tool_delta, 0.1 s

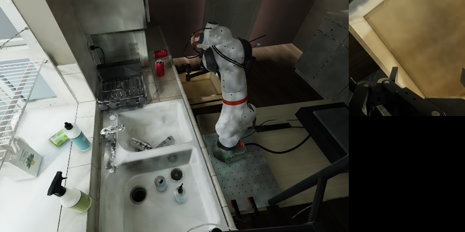R 230 849 1181, -4 100 3, -38 1 -92, 88. Camera 900, 0 78 62, 100 0 0

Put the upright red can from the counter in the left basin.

R424543467504499528500
